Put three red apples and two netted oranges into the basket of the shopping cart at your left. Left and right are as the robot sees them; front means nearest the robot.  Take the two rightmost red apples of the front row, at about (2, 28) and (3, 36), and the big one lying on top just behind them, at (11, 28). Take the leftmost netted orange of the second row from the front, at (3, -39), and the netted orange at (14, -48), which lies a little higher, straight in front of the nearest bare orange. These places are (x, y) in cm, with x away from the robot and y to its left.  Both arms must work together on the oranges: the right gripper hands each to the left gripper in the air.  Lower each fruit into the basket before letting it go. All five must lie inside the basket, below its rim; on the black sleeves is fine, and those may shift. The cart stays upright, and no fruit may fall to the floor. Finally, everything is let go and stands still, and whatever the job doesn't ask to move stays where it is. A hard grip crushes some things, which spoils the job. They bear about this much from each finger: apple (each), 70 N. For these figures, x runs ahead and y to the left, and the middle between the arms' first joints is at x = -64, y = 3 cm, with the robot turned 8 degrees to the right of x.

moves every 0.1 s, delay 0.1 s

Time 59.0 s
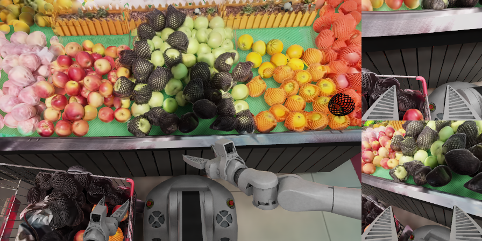C561 R512731347453567557587524543112e631659265 L429781311509567574599501488092e416711167

hold
hold
hold
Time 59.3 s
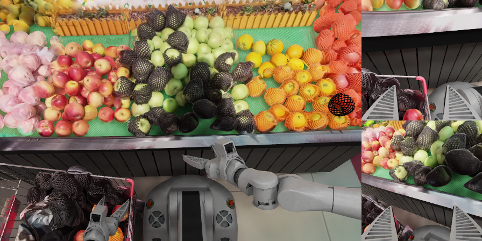C561 R512731347453567557587524543112e631659265 L429781311509567574599501488092e416711167

done
